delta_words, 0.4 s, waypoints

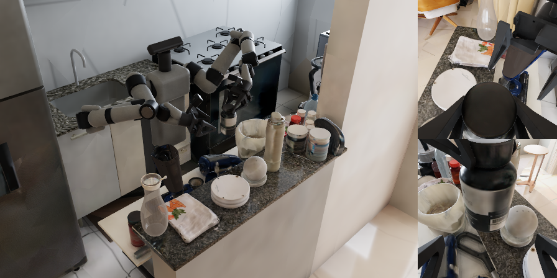R 5 886 1405, 90 34 26, 28 -1 -96, 88. L 79 832 1427, -53 50 -68, -79 -1 62, 46. Camera 1284, 0 56 83, 100 0 0

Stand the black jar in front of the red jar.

R right 67 up 1 away 23 tipaway 0 open 2 L up 1 tipaway 0 close 46
